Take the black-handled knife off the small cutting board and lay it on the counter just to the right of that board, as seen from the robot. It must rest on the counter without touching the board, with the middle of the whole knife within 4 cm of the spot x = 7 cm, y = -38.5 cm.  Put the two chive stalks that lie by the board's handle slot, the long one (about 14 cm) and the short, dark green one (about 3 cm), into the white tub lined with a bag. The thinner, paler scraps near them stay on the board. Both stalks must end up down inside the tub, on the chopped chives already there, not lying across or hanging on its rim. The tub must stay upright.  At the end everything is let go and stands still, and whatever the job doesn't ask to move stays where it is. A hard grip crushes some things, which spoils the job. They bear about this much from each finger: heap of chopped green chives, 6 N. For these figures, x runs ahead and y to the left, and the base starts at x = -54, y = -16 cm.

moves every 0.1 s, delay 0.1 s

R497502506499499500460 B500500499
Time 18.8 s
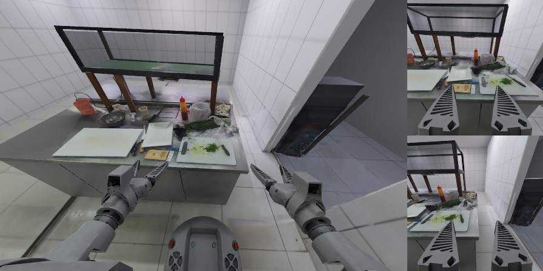C542 R573609326500536593600502499119e551557164 L446613324503534594600504495119e440556164 E500542

R494504512498498500460
R487508527496496500460
R482511539494494499471
R478512553493492499480
R475513562493491499500
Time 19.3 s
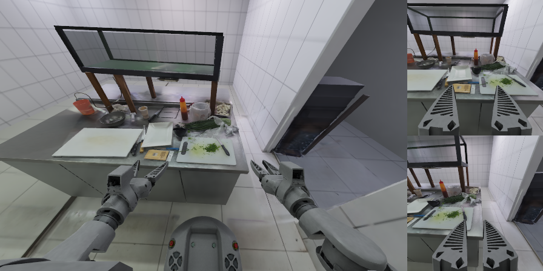C542 R567615336494544589600502505047e555575177 L446613324503534594600504495119e440556164 E500542

R471514566493490499500
R471516565493490498500
R473519564493491497500
R474522562493491497500
R476526559492492497500
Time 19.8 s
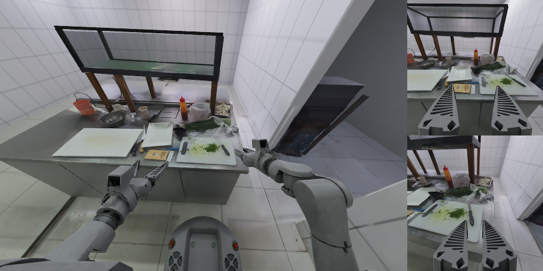C542 R554628366482558580598501521045e564604223 L446613324503534594600504495119e440555164 E500542

R479530557492492497500
R483536551493493497500
R485539546494495497500
R489536534496496498500
R494532525497498499500
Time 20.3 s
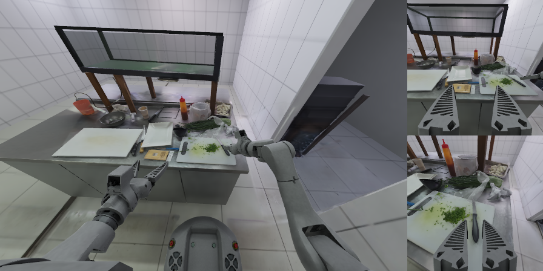C542 R544648389476569568595501532045e568604253 L446613324503534594600504495119e440555164 E500542

R499525515
R499517509499499499500e504498507
R498507504e505499504
R500501502
hold
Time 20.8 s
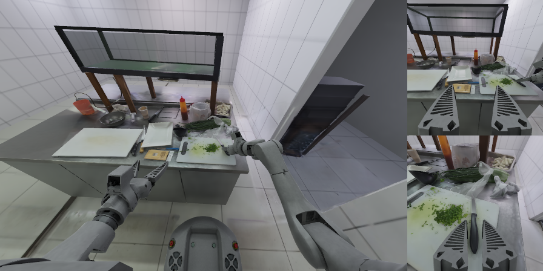C542 R543657394476571566594500534045e569603258 L446613324503534594600504495119e440555164 E500542

R498499501
R498499501
R498499501
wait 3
R499502500
R498504501
R498505501
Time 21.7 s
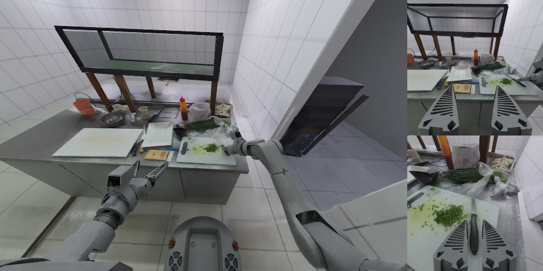C542 R543657395476571566594500534045e569603259 L446613324503534594600504495119e440555164 E500542

R499503500
R499503500
R499504500
R500504499
R501504499
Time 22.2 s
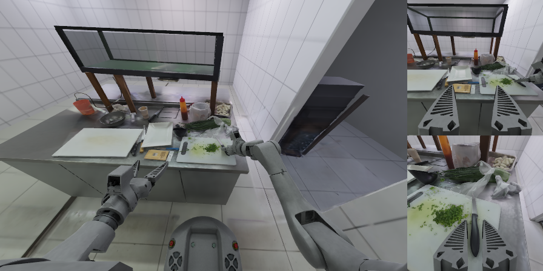C542 R542659395476571566594500534045e569603258 L446613324503534594600504495119e440555164 E500542

R501504499
R501504499
R501503499500500500460
R501502498500500500460
R500502498500500500475
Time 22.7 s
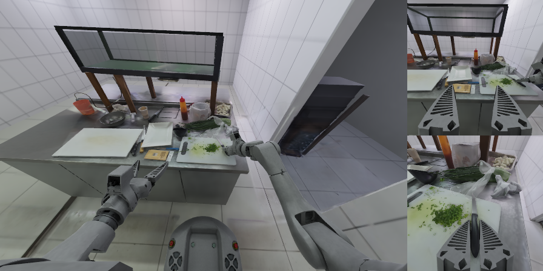C542 R542660396476571566594500534024e569603258 L446613324503534594600504495119e440555164 E500542

R501502498500500500480
R501501499499500500480e504500500
R500500500500500500480
hold
hold
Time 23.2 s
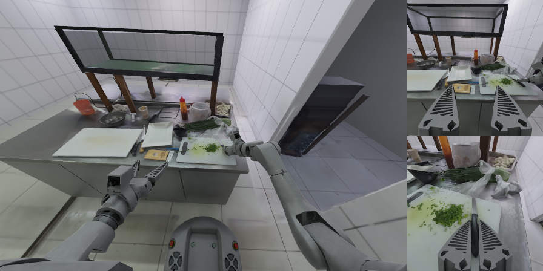C542 R542660396476571566594500534021e570603258 L446613324503534594600504495119e440555164 E500542

hold
R501496493
R504491487
R509489477
R513489470
R520491469499505500490
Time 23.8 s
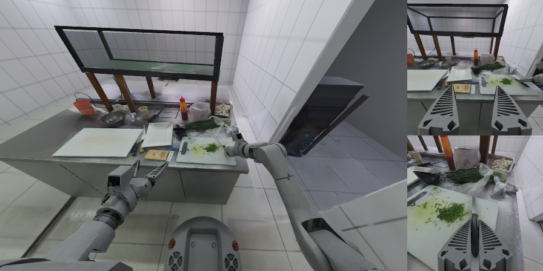C542 R544656390476570567594500534021e570604253 L446613324503534594600504495119e440555164 E500542

R527493473499510500490
R533495480499516501490
R539496485499520501490
R534501489499519501490
R527506492499516501490
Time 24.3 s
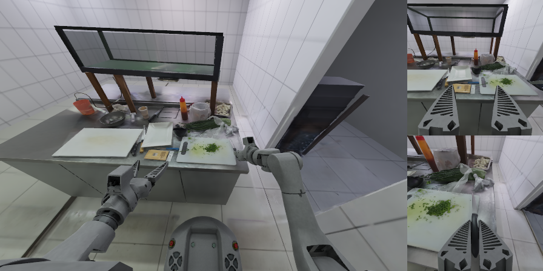C542 R561652380493570571599500511021e564605243 L446613324503534594600504495119e440555164 E500542

R520516495499512501490
R515523497500509501490
R509522498500505500490e499500491
R506518498e505501494
R503509500500501500519
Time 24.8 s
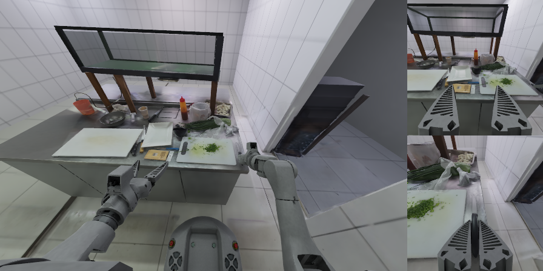C542 R570660377504571570600500495021e556605239 L446613324503534594600504495119e440555164 E500542

R500503500500500500519
R499500500500500500517
hold
hold
hold
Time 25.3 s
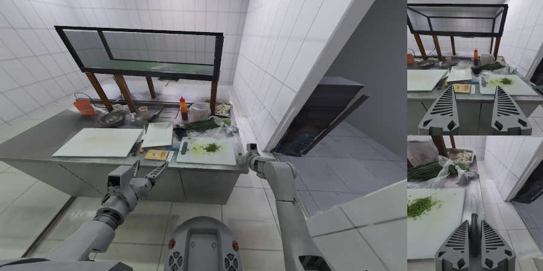C542 R571662377504571570600500494037e556605238 L446613324503534594600504495119e440555164 E500542

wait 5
R499491500
R499483499
R501466493502500500500
R503453486504501500500
R504451474505501500500
R503453466506500500500
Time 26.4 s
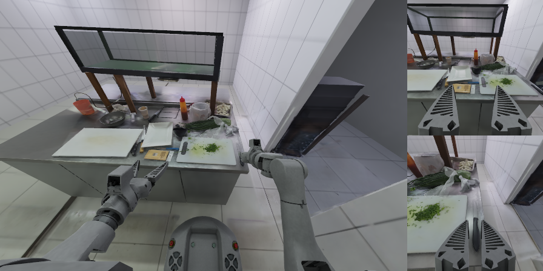C542 R569647373503568573600501495038e556605236 L446613324503534594600504495119e440555164 E500542

R505467469505500499500
R507480475503501498500
R505492486
R504498494e507500496
R504500498e507501500
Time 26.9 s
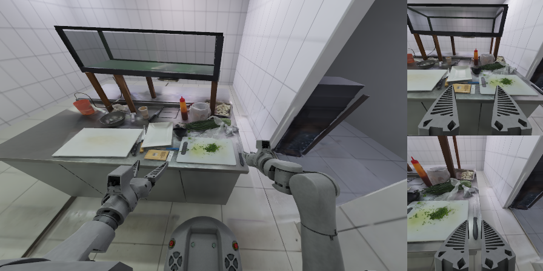C542 R569634363503563578600501495038e558604224 L446613324503534594600504495119e440555164 E500542

R506500500
R504500501
R504500501
R503499501
R503499500
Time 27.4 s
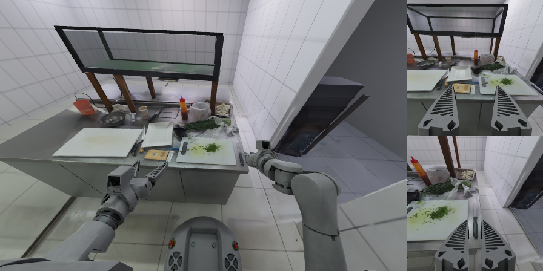C542 R569634362504563577600501494038e559604224 L446613324503534594600504495119e440555164 E500542

R502500500
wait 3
B502500494
B504500488
B506500484
B507500481
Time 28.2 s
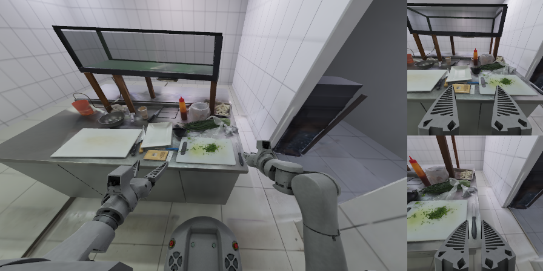C542 R570634362504563577600501494038e560604224 L446613324503534594600504495119e439555164 E500542

B508500480
B509500480
B509500480
B510500480
B510500480
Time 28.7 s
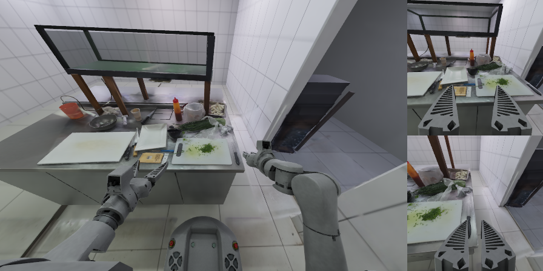C542 R570634362505563577600501494038e560604224 L447613324503534594600504495119e439555164 E500542

B510500480
B510500480
B510500480
B509499480
B509499480
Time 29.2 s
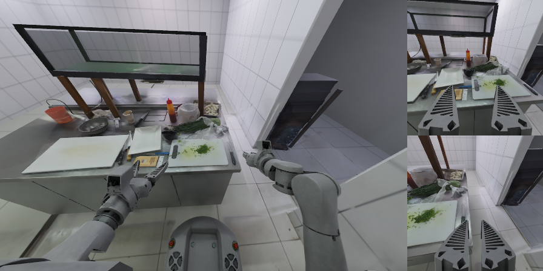C543 R574635357506563577600501492038e560606219 L449615321505534594600504493119e439557161 E500542

B509499480
B510499481
B510499481
B510499481
B510499480
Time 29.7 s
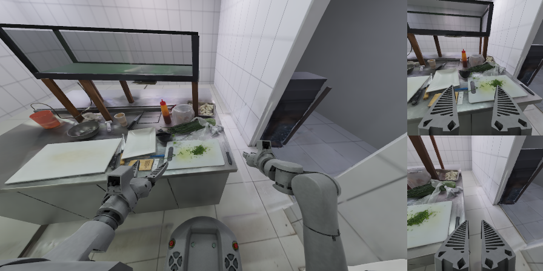C543 R574636361505563577600501493038e563607223 L450615323504534594600504495119e442558163 E500542

B510499480
B510499480
B510499480
B510499480
B510499480
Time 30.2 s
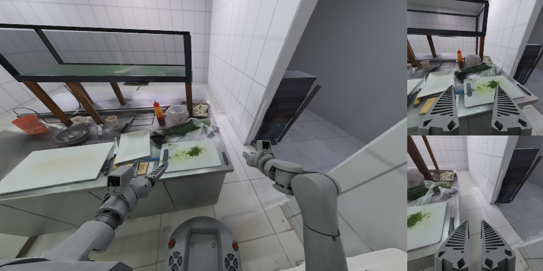C542 R573634360506563577600501492038e559605222 L448614324505534594600504493119e438556164 E500542

B510499480
B509499480
B509499480
B509499480
B510499480
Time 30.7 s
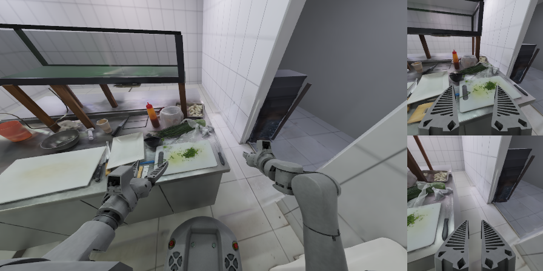C542 R573636360506563577600501492038e560606222 L448615324505534594600504493119e438558164 E500542

B510499480
B510500480
B510500481
B510500481
B510499481
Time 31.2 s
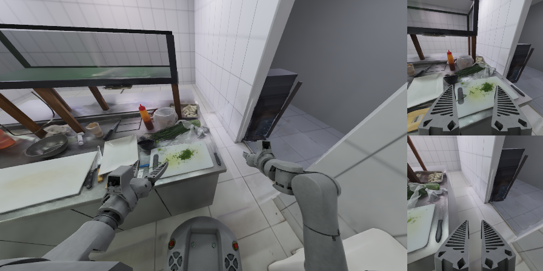C542 R574636361505563577600501493038e563607223 L450615324504534594600504494119e442558164 E500542

B510499480
B510499480
B510499480
B510500480
B510500480
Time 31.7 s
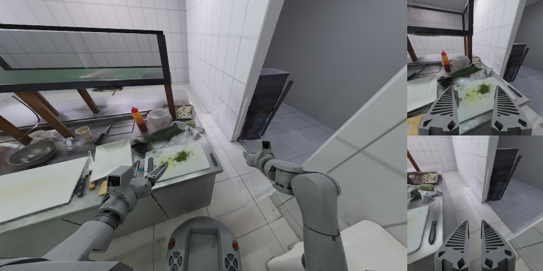C543 R570635360505563577600501493038e557606222 L445615323504534594600504494119e437557163 E500542

B510500480
B510499480
B510499480
B510499480
B510500480
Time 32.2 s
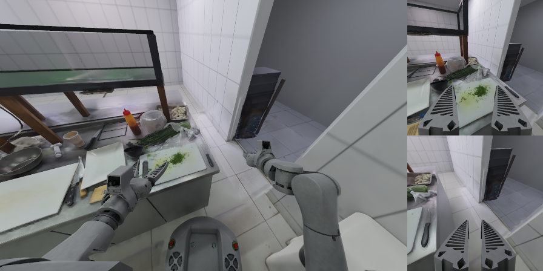C542 R572634361505563577600501492038e560604223 L448613324504534594600504494119e439555164 E500542

B510500480
B510500480
B510500480
B510500480
B510500480
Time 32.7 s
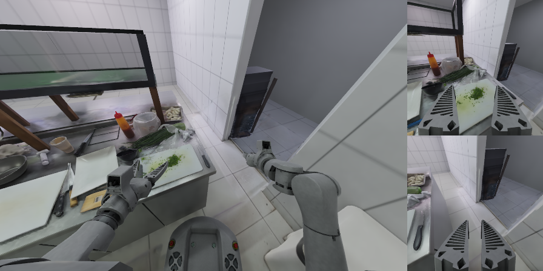C542 R572635357507563577600501491038e557605220 L447614323506534594600504492119e435556163 E500542

B510500481
B510499481
B510499481
B510499480
B510500480
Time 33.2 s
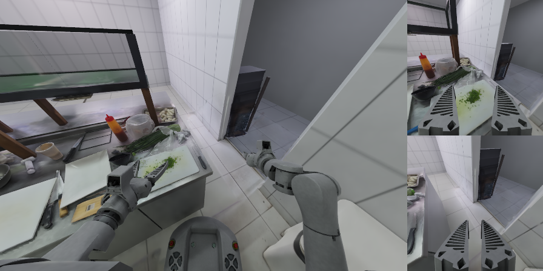C542 R576635362505563577600501492038e564605224 L452614325504534594600504494119e443557165 E500542

B509500480
B509500480
B510500480
B510500480
B510500480
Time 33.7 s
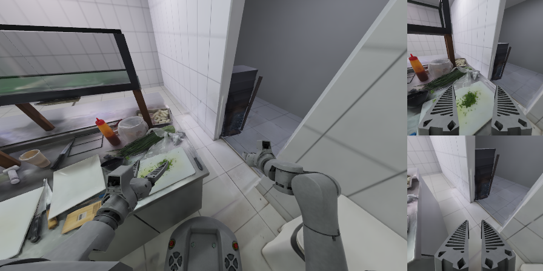C541 R577632365506563577600501492038e564603227 L452611329505534594600504493119e442554169 E500542

B510500480
B510500480
B510500480
B510500480
B510500480
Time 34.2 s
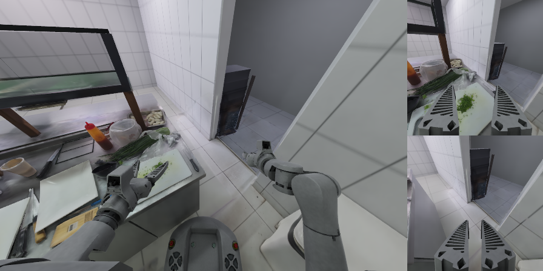C542 R572634360506563577600501492038e559605222 L447613324505534594600504494119e438556164 E500542

B510500480
B510500480
B510500480
B510501480
B510501480
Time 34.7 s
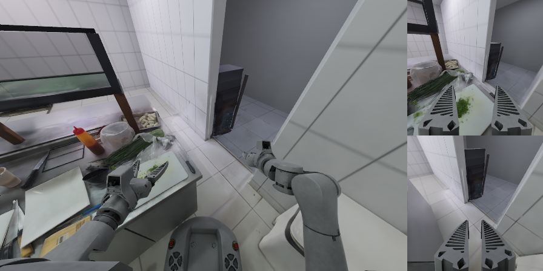C542 R571635362505563577600501493038e559606224 L447614325504534594600504494119e438557165 E500542

B510501480
B510500481
B510500480
B510500481
B510500480
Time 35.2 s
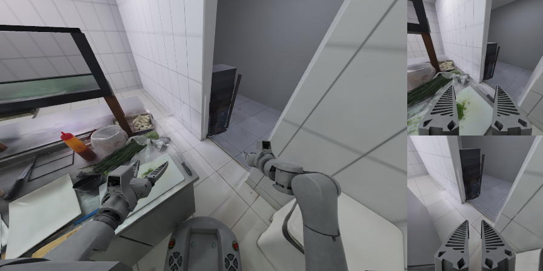C542 R571631363507563577600501490038e556602226 L446610329506534594600504492119e434553169 E500542

B510501480
B510501480
B508501486
B506501492
hold
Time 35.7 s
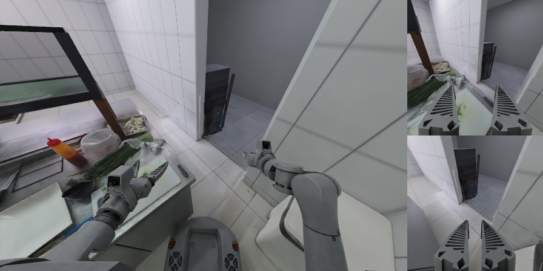C542 R574635360505563577600501493038e562606222 L450615323504534594600504494119e441557163 E500542

hold
hold
hold
L497501498498501500460
L494502496497502500460
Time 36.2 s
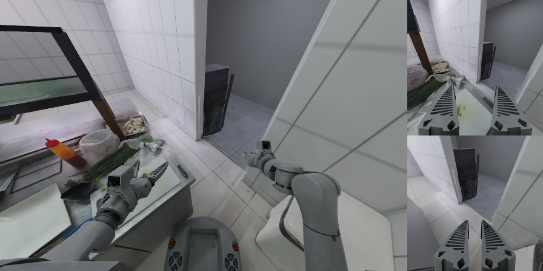C542 R574635360505563577600501493038e562606222 L449614323504534594600504494109e441556163 E500542

L484507488492505500460
L475510481487507500460
L467513474483510501460
L461515470480512502476
L458516469479513503492e442499519
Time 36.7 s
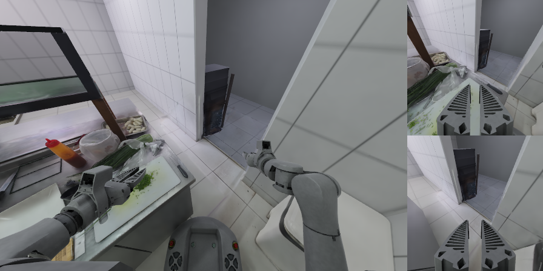C542 R574635360505563577600501493038e562606222 L435619312514553583598504482023e433553164 E500542

L458517470479513504500e430485525
L457520469478514506500
L456521468478514507500
L455523466478514508500
L453525464478514510500
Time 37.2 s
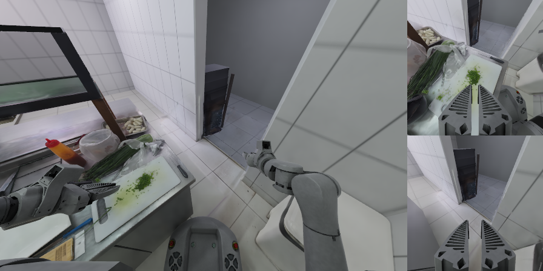C542 R574635360505563577600501493038e562606222 L411626296523581554591502459018e405542176 E500542

L458527467481513510500
L463528472484512509500
L475527480488509506500
L485526486492506504500
L494531493497503502500
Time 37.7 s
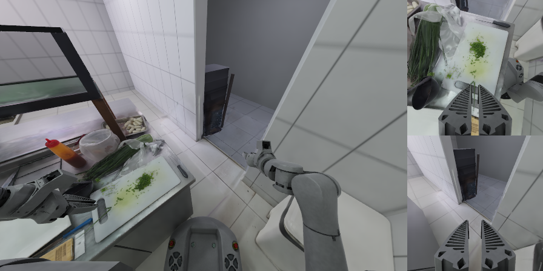C542 R573635360505563577600501493038e562606222 L391638283517595526582502442018e390525191 E500542

L497537499
L498538502
L498536505
L498527505
L497517505
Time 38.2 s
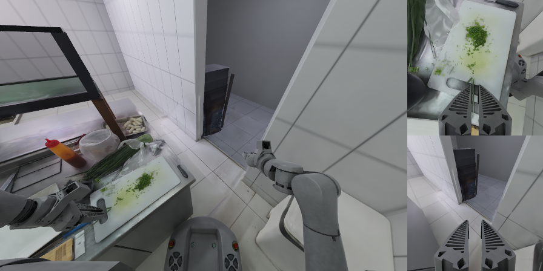C542 R573635360505563577600501493038e562606222 L391656281516596524581501441018e387529196 E500542

L498508504
L499502503
L499500503
L499500502
L499500502
L499500502
hold
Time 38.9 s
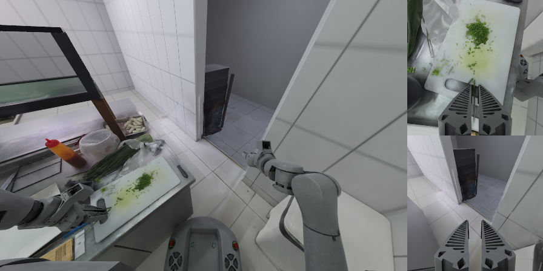C542 R573635360505563577600501493038e562606222 L390660282516596524581502441018e387531197 E500542

hold
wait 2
L498500498
L497500496
L497500495499500499500
L498501496
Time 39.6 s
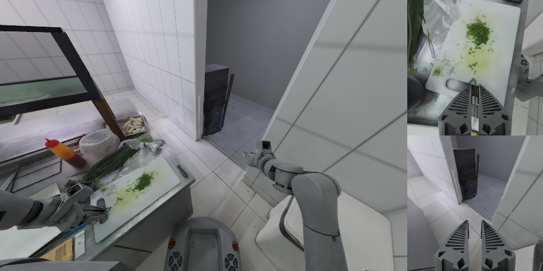C542 R573635360505563577600501493038e562606222 L389660282516596525580502441018e387531197 E500542

L498502498
L500503498
L501504498
L500503499
L500502501
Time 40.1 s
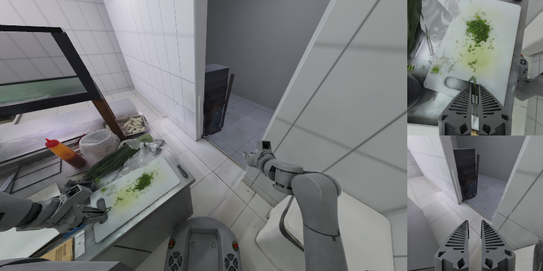C542 R573635360505563577600501493038e562606222 L389661281517596524580501441018e387531198 E500542

L500502501
hold
L500501500
L500502500
hold
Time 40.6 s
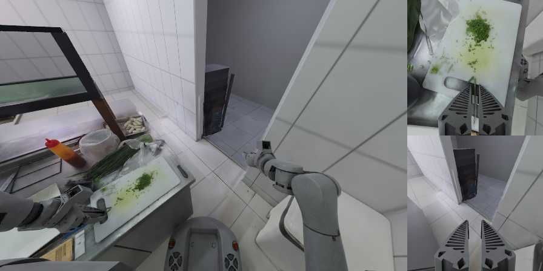C542 R573635360505563577600501493038e562606222 L389662281517596524580501441018e386532198 E500542

L500500500
hold
L500499500
L500498499
L500498499
L500498499
L500499498500500500483
L500500498500500500483
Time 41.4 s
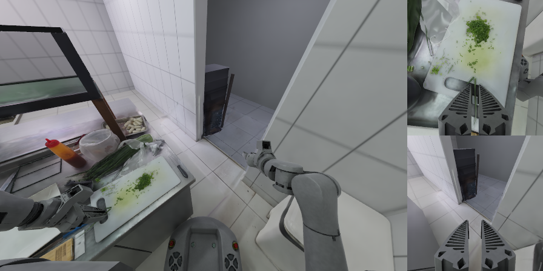C542 R573635360505563577600501493038e562606222 L389662281517596524580501440011e386532198 E500542

hold
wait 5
L499493500
L499487501501498499497
L497472503502495498497
L495460506503493497497
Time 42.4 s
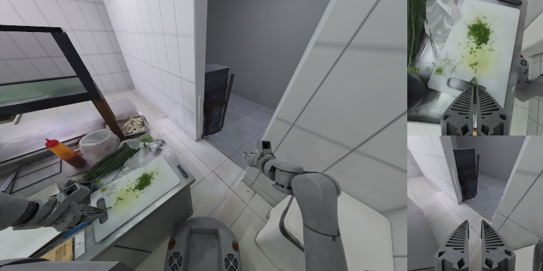C542 R574635360505563577600501493038e562606222 L388657282517595526581502441004e388531196 E500542

L489450514506490496497
L485445520508487495497
L479446531511484495497
L475450538513482495497
L470456545515481495497
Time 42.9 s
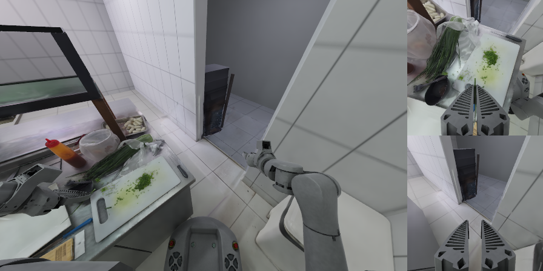C542 R574635360505563577600501493038e562606222 L382631293516589543591503460004e392531188 E500542

L467461549516481496497
L465464554516481497497
L465465556516482498497
L467469558516483499497
L468470560515483499497
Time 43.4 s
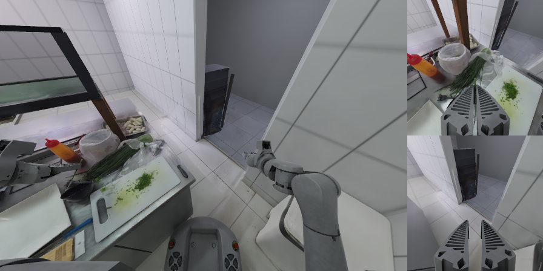C542 R573635360505563577600501493038e562606222 L366615319502574568600505492004e393548193 E500542

L469472562514484500497e492531537
L469473564513485501497e490524541
L469477564511486502497
L470476566510487502497
L473479563508488501497e489508551
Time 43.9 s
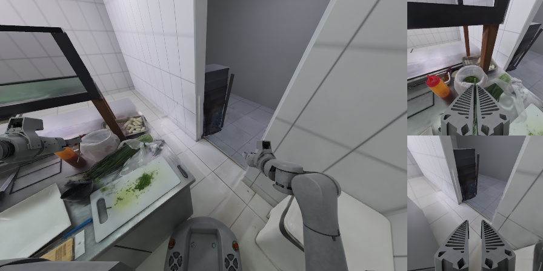C542 R573635360505563577600501493038e562606222 L351606350480559579598506521004e390564212 E500542

L475482560507489501497e489498547
L476486552506491502497
L479489546506492502497
L482494537505493501497
L485498532504494501497
